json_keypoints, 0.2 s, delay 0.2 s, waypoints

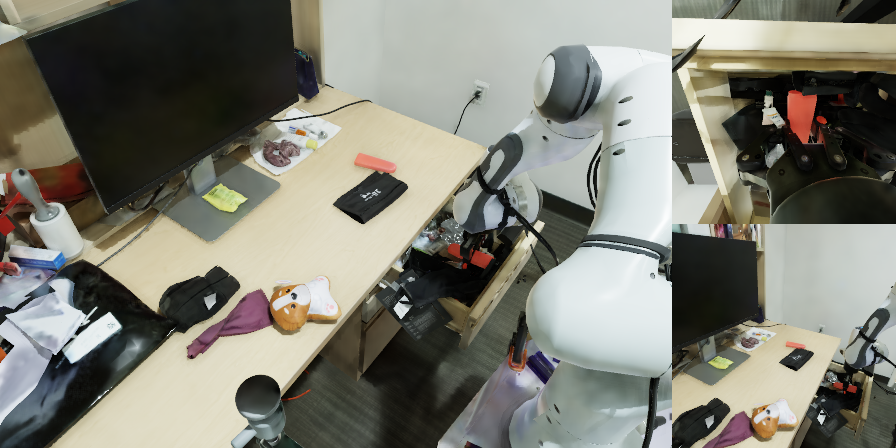R 371 -405 -155, 1 1 -100, -9 100 1, 39. Camera 44 445 830, 48 -50 -72, -72 -69 0
{"arm": {"points": [370.4, -406.5, -35.2, 373.7, -434.1, -155.6, 368.3, -375.6, -154.9]}}

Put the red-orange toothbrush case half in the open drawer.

{"arm": {"points": [369.4, -402.5, -36.7, 372.5, -441.1, -156.5, 366.7, -364.8, -156.9]}}
